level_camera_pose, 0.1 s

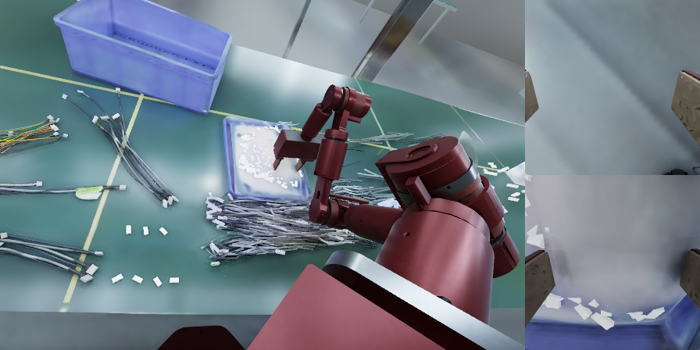R 278 589 513, 0 100 0, 98 0 18, 74. L -506 805 -176, -40 85 34, 66 1 75, 74. Base. Head -52 62. Camera 654, 25 77 59, 95 -31 0
R569647378500600500598500518074 L373701206460585534566501575074 B500500500 E500500

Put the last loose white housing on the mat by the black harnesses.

R569648378500600500598500518074 L373701206460585534566501576074
